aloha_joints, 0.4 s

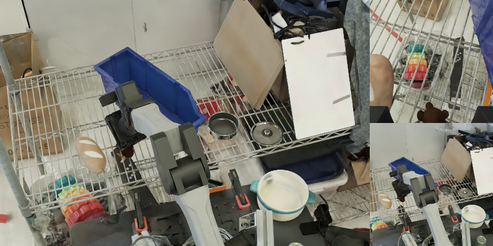R joints 13 141 115 -30 -11 -6, 551 151 27, 49 30 -82, 40 -91 -9, 31. Camera -358 177 1116, 65 -15 -74, -22 -98 0
[0.221, 2.466, 2.002, -0.516, -0.186, -0.101, 0.42]

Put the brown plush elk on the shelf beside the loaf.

[0.233, 2.484, 2.002, -0.487, -0.170, -0.083, 0.00]
